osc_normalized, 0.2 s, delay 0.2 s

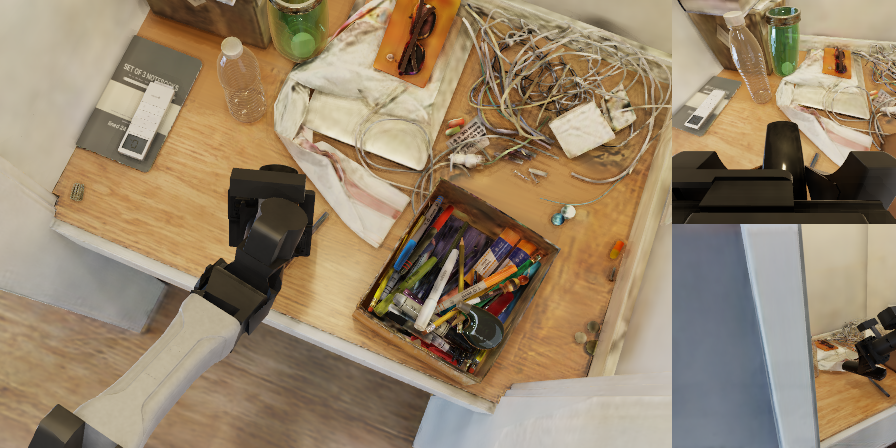R 544 7 79, 71 32 -63, 38 -93 -5, 60. Camera 360 -186 1007, 23 11 -97, 45 -89 0

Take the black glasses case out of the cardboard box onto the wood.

[-0.034, 0.115, -0.078, -0.005, 0.021, 0.091, -0.22]
